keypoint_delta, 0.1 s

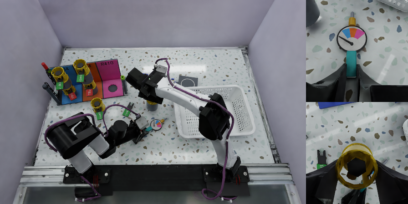R 2 839 500, 17 81 56, 94 4 -34, 56. L -33 948 371, 77 39 51, 55 -1 -83, 18. Camera 967, 0 87 49, 100 0 0

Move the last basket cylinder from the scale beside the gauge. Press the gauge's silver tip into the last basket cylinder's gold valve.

R503506494533493504504487508 L500500500490500515509500486
